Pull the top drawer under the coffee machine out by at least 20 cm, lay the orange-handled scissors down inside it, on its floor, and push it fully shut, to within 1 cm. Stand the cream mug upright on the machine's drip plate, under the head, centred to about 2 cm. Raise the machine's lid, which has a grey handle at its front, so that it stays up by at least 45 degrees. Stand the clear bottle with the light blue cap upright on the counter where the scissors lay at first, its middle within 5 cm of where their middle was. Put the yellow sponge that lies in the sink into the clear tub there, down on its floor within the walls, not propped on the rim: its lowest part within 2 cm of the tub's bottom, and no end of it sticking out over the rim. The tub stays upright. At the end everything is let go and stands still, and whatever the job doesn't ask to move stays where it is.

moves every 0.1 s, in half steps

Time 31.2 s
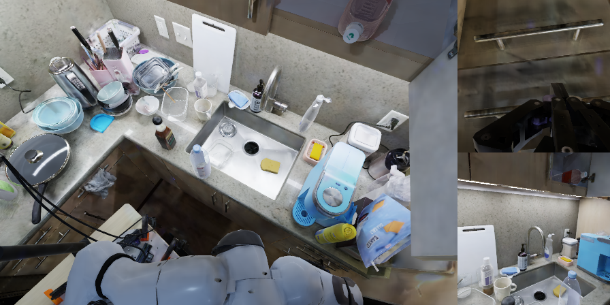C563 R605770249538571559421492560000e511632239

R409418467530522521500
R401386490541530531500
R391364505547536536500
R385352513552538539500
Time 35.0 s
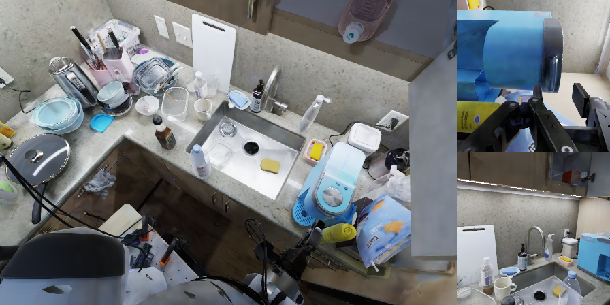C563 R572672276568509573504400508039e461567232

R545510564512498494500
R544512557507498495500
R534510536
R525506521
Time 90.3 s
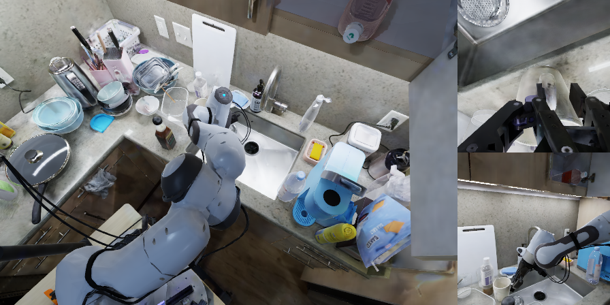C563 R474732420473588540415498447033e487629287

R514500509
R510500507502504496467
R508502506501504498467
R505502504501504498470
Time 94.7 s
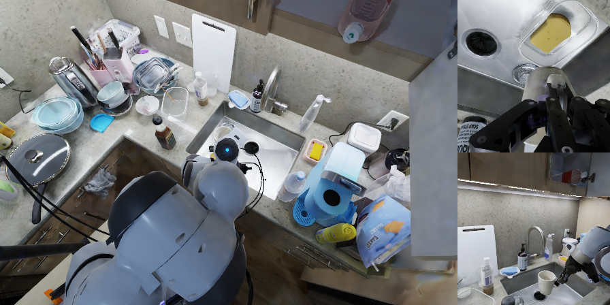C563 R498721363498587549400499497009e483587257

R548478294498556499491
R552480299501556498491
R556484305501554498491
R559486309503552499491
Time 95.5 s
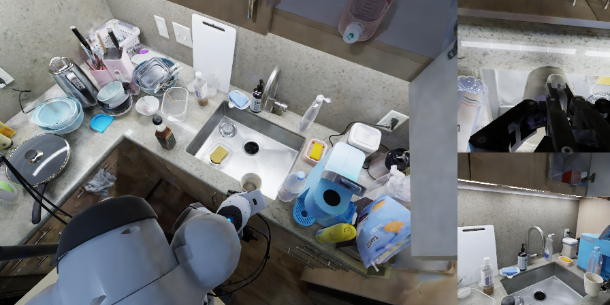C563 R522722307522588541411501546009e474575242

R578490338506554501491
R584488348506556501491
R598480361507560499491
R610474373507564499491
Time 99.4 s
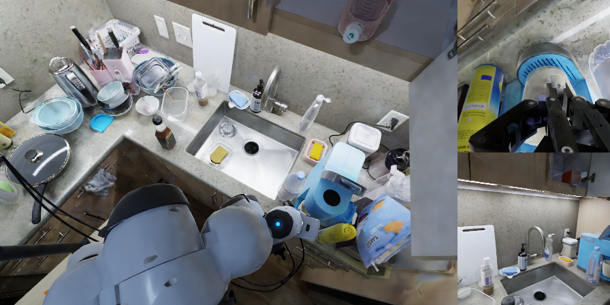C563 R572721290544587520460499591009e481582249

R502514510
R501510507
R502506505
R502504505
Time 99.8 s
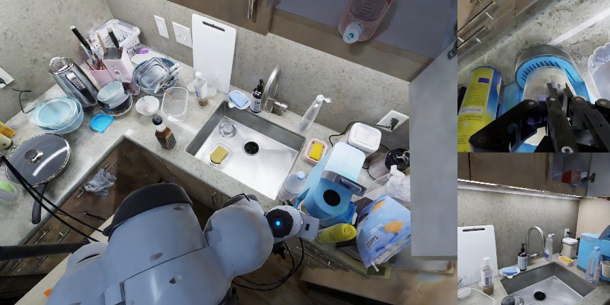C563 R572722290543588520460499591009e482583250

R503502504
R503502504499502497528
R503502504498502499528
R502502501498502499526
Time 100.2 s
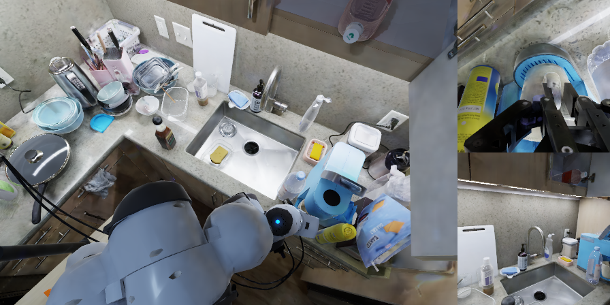C563 R572722291544588520460499591023e482583251

R501504498500502500518
R489498490500502500509
R479492483
R458478477
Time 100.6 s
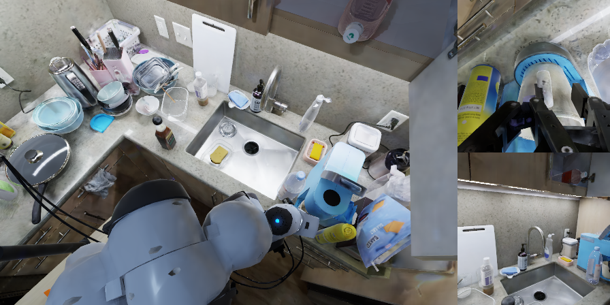C563 R572722291544587520460499592037e481583251

R435466469
R413448460
R394434453
R400438454
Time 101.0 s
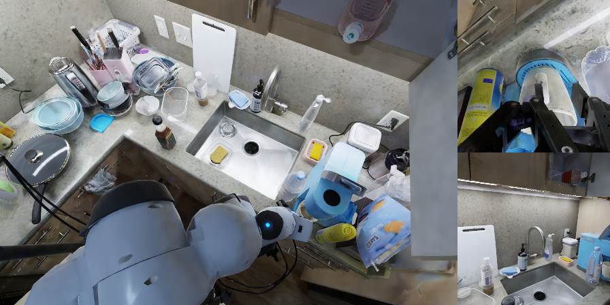C563 R565717288545587520461499592037e476578249

R411446459
R433464468
R452480475
R467492482
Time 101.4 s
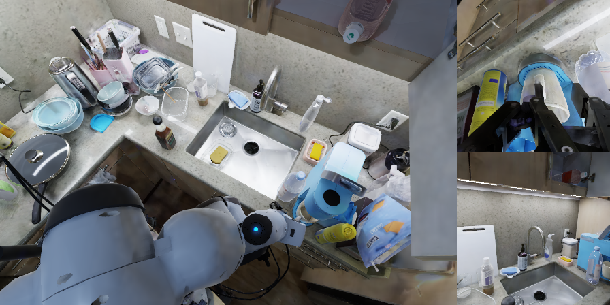C563 R558711285546587520461499592037e468573246

R474498485
R475500488
R477500489
R480498490
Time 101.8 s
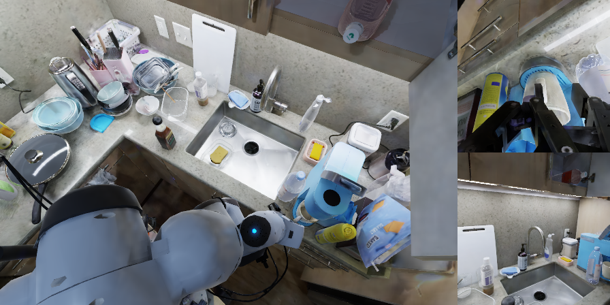C563 R557712284545587519461499592037e468572246

R485496495
R489496499
R495498502
hold
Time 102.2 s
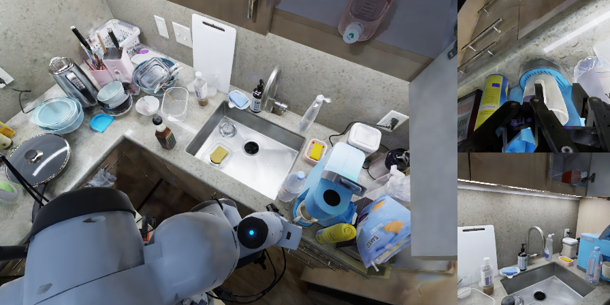C563 R555711283545587520461499592037e466571245

hold
R502504501
R503504499
R504502500
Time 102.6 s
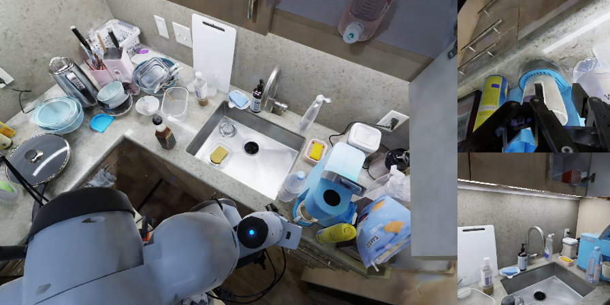C563 R555711283544587520460499592037e466571245

R504502500
R504502502
R504502502
R504502502
R504502502
R504502502
R504502502
R504502502
R504502502
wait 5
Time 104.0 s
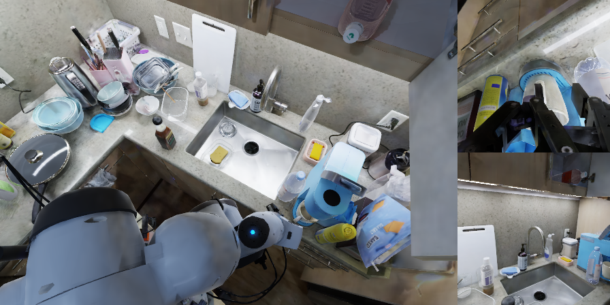C563 R555711283544588520460499592037e466571245

done
